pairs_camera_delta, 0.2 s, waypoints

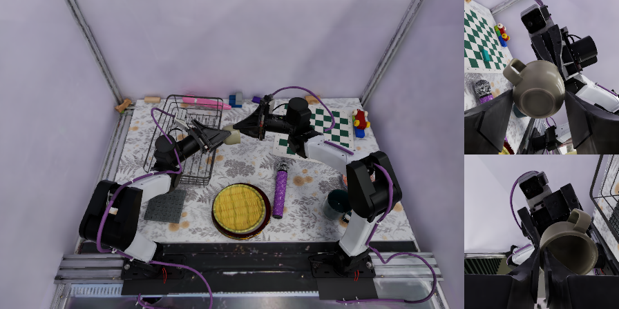R 16 -89 824, -98 -16 13, 1 59 81, 7. L -24 -62 840, 79 -57 22, 14 -17 -97, 63. Camera 917, 0 -57 -82

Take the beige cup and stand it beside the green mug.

R: position x=+1 y=-1 z=-2 rotation rx=+0.3 ry=+0.2 rz=+0.3 grip=-7 | L: position x=+0 y=+0 z=+0 grip=+23
